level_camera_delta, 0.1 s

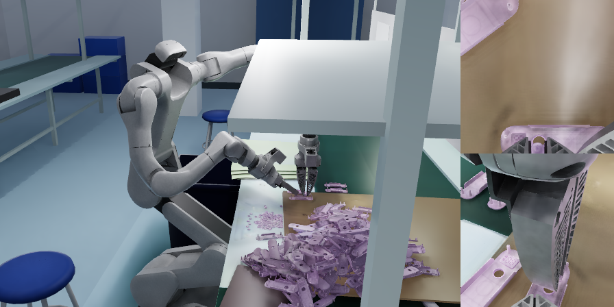R 262 771 1662, 72 64 26, 35 0 -94, 0. L 303 772 1663, 0 100 0, -100 0 3, 10. Base. Camera 809, 0 34 94, 100 0 0

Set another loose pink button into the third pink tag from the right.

R500501500500500500500 L500500500500500500498 B500500500
